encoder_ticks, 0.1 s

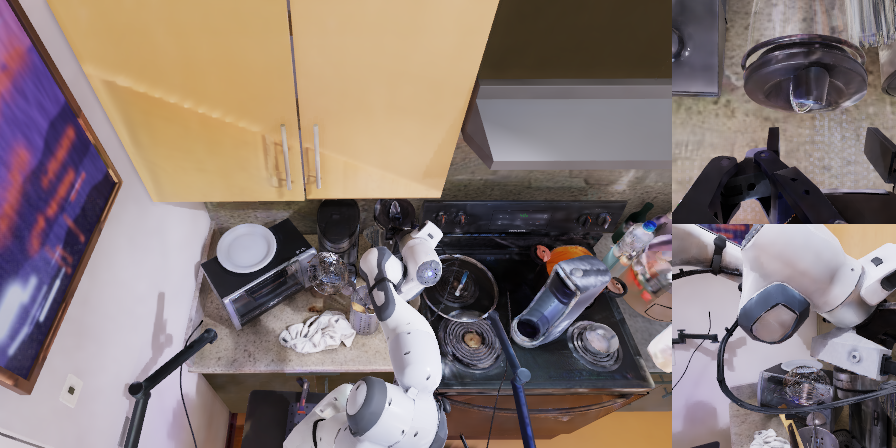R joints 44 -31 -64 -134 9 174 -45, 598 -245 421, 85 5 -52, -6 100 0, 60. Camera -254 -26 1528, 61 0 -79, 0 -100 0
2552,1691,1315,518,2150,4023,1540,60

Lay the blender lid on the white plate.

2589,1684,1284,514,2155,4053,1524,60
